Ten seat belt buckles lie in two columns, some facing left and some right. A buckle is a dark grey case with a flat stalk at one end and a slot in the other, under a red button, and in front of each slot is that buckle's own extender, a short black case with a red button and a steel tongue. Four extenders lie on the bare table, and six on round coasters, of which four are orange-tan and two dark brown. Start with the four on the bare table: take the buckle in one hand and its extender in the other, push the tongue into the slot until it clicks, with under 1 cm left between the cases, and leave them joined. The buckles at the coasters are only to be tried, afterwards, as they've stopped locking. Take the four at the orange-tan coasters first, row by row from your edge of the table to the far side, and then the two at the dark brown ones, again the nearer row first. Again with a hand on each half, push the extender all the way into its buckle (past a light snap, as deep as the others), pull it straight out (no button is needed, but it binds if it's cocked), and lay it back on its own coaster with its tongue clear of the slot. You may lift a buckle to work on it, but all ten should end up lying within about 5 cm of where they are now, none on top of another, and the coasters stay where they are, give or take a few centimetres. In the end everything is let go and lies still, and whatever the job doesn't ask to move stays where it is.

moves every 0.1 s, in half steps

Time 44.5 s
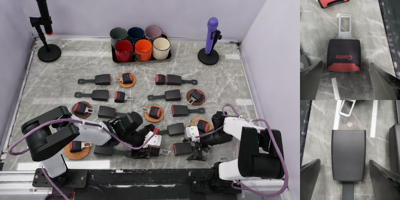C561 R550736322419557488487502599080 L515737321580558485482499402075

R501514512 L502512503
R501510507 L501510502
R501508504 L498512501
R501506504 L498512501
R501506504 L497512500
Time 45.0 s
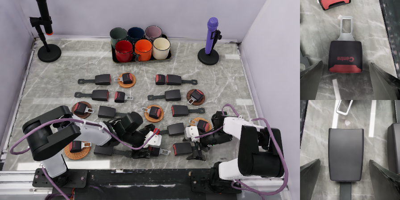C561 R550737323419557489487501599080 L515737321580558485482500402075

R501506504 L497512500
R501506502499500498460 L498506501500502500460
R501504502499500498460 L498502501500502500460
R502502499499500498460 L500500503502502499460
R502500499500500500460 L500500500500502500460
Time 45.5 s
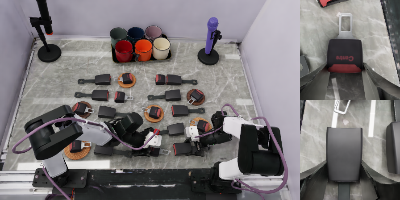C561 R550737323419557489487500599049 L515738321580558485482499402051

R502500499499500498460 L502498499500502500460
R502500499499500498460 L500498497500502500460
R501484502499504498490 L506486501502502496490
R501468504500508500490 L512472506504502495490
R501458507500510500490 L509450505504502495490
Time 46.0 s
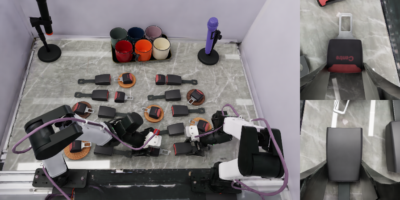C561 R550736324419558491488500599049 L515738321580558485481499402051

R498452507500510500490 L511430504504502495490
R498460507498508501490 L514416502502490493490
R498466507497506502490 L524406502503480490490
R498474507 L529428498501464492490
R496478508 L534452492499452496490
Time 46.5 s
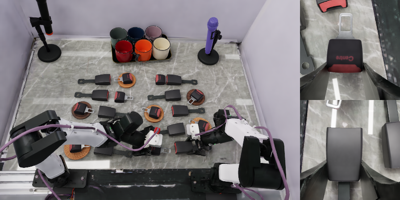C561 R550732323419558493492502600049 L516729319581558490487501401051

R497480510 L532474496498446497490
R497480512 L526484505498444494490
R497482512 L515490516499454493490
R497482512 L506494521499464493490
R497484510 L504496522499476493490
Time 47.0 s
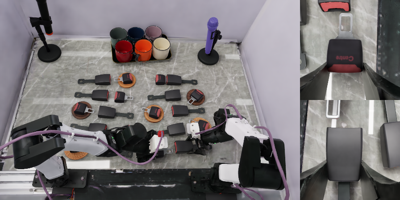C561 R550731324419558493493502600049 L518730317580559506507500400051

R498488507 L504500515499482496490
R496492501 L505502509499488496490
R496496501 L503502508499490496490
R496496501 L505498506499492496490
R497496502 L508492507501492494490
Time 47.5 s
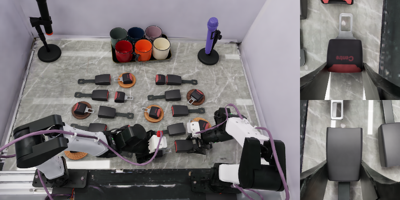C561 R550730324419558493493501600049 L517733317579561508510500400051

R497498502 L509488508501492494490
L509488508501492494490
L509488508501492494490
L509488508501492494490
L509488505501492494490
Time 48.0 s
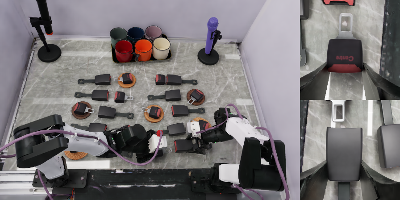C561 R550730324418557493493501600049 L517732318579560509512500401051

L508490504501494494490
L507492502
L504494502
hold
hold
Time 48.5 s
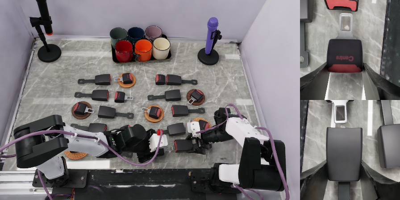C561 R550730324418557493493501600049 L518731319581558511514500401051

hold
R494500495502494499490
R486500488502488499490
R478500482502482499490
R474500477500480500490
R476502476500480500490
R478502474500480500490
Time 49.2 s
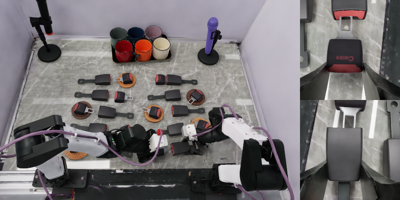C561 R546730322420558485482500598049 L518731318581558511514499401051

R484502479499486498490
R485500487497496500490
R484500495494506499490 L498500507
R482502499494510499490 L498500507
R481504502494514499490 L498500504
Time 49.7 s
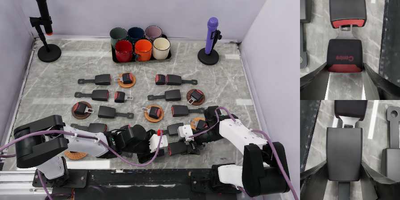C561 R542729322420558484480498598049 L518731318581558511513500401051

R483508501494514499490
R482508503496516501490
R484504505497512502490
R485502504498508504490 L503496498
R488500504498504504490 L504494499
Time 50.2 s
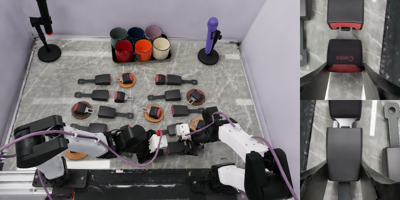C561 R541730322420560489488502599049 L518732318580559511514500401051

R488500501 L504494499
R490500500502500506490 L504494499
R490500500504498505490 L506494498
R490500500505498506490 L506494498
R490498500505498506490 L506494498
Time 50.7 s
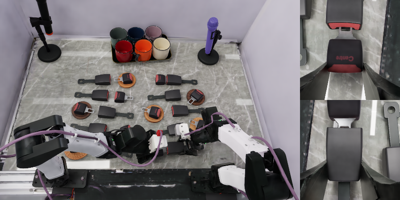C561 R541731322420560489489502599049 L517732318579560511514500401051

R492498499504498505490 L506492498
R493496501 L507492499
R493496501 L507492499
R494494499 L507492499
R494494499 L507492499
R496494501 L507492499
R496494501 L506492501
R496494501 L506492501
R496496501 L506492501
R496496501 L507492499
R496496501 L507492499
R500494500 L502492499
R507492499 L496492498
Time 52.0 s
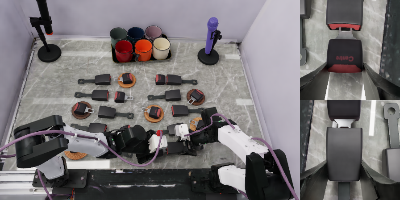C561 R540731322420559490488501599049 L517732318579560511514500401051

R506474498 L496474498
R506456501 L497458500
R502442503497500500490 L491446502498502497490
R502438506494502495490 L488442504493502501490
R492442506481506492490 L481444505483504501490
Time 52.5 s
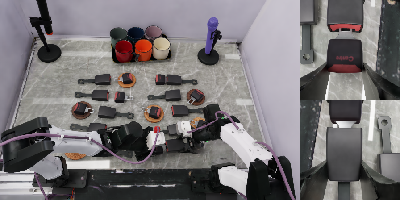C561 R539722322418556489487501599049 L516724319582556511514499401051

R484448502473508488490 L472450504473508501490
R477450500463510485490 L464454500464510500490
R474452500457512483490 L463454501460510501490
R474452500454512483490 L463454501457510500490
R474454500453514481490 L463456501457510500490
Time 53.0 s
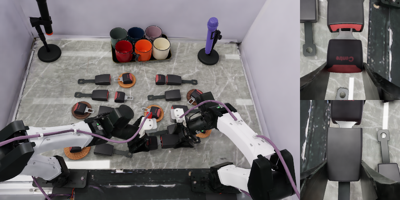C561 R532711323419555480489519598049 L510714320585553496507480402051

R474454500455514481490 L462456499456510499490
R472454499455514481490 L462456499456508499490
R471454502455514481490 L460456498456508499490
R471456502454514483490 L459458499456508499490
R470456500454512483490 L459460499454508500490
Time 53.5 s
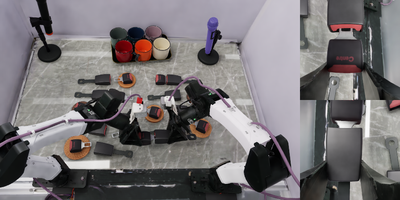C561 R525702325422555471496542591049 L503705322587545480502457410051

R469458499455512484490 L458460497454510500490
R470460498455512484490 L459464496456512499490
R470466498457512483490 L462468497456514499490
R479474496462510484490 L469476493463512498490
R485482497469508486490 L477484493470510500490
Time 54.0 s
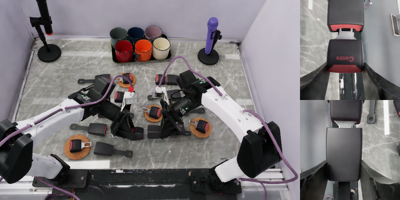C561 R519695326422552464503561580049 L496699324587537468496439421051

R488490494478506492490 L490488490482508499490
R488494497488502494490 L499488493487506500490
R482492503496500501490 L509482498496506495490
R473488511502498509490 L516476505503508490490
R464480515506494518490 L526464510509510483490
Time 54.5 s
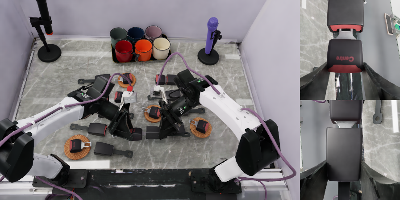C561 R518694324423551461506566575049 L495698323587535465494436423051

R452474520511492527490 L532452516516512475490
R447470520513490533490 L536446517519514473490
R442466522515488536490 L539442518521514468490
R443466521515488536490 L539442518522514470490
R444466523514490535490 L539442518521514471490
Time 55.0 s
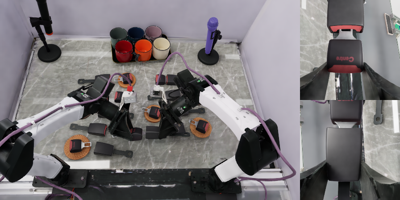C561 R517694324423550461505566575049 L495698323587534464494436423051

R444468523514490535490 L537442519521514471490
R444468523514490535490 L537442519521514471490
R456474519512492526490 L531454517514512476490
R465482517510494520490 L525462513509508483490
R473486514508494514490 L520470510507508487490
R473486514508494514490 L520470510506508488490
R477490513506496511490 L516476508503506490490
R483494511505496506490 L513480507501504492490
